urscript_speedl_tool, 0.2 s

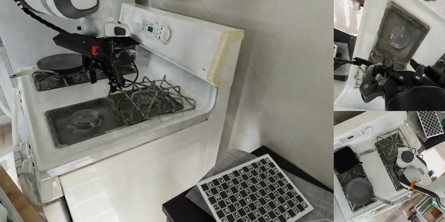R -193 315 633, -4 100 2, -83 -5 55, 88. Camera 410, 2 53 85, 100 -4 0

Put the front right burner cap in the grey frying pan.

speedl(in_tool([0.049, 0.038, 0.072, 0.03, 0.01, 0.03]), a=5)
rq_move(0)
